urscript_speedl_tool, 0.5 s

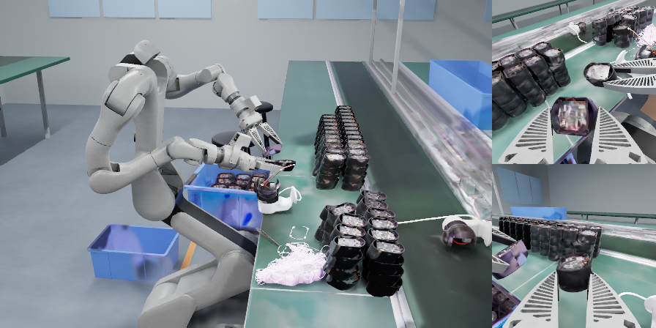R 117 670 1814, 87 31 38, 40 0 -92, 55. L 102 641 1965, 59 66 -46, -69 12 -72, 84. Camera 776, 0 34 94, 100 0 0

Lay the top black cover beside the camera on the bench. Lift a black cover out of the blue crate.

speedl(in_tool([-0.133, -0.011, 0.040, 0.02, -0.01, 0.00]), a=5) # right
rq_move(148) # right
speedl(in_tool([-0.004, 0.002, -0.001, 0.00, -0.01, 0.00]), a=5) # left
rq_move(88) # left
